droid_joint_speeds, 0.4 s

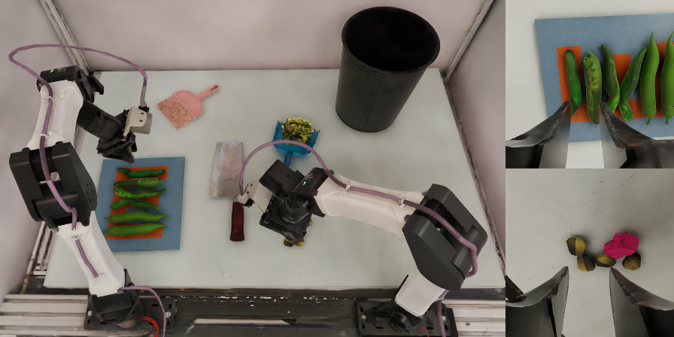R joints 51 95 60 -40 -3 -17, 195 -63 58, 13 24 -96, 93 -37 3, 38. L joints 13 114 102 -89 33 106, 352 323 149, -1 -57 -82, -100 0 1, 26. Camera -174 6 968, 51 3 -86, 2 -100 -2

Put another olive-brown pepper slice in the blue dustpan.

[0.00, 0.00, 0.01, -0.01, 0.00, 0.00, 0.54, 0.00, 0.00, 0.00, 0.00, 0.00, 0.00, 0.69]
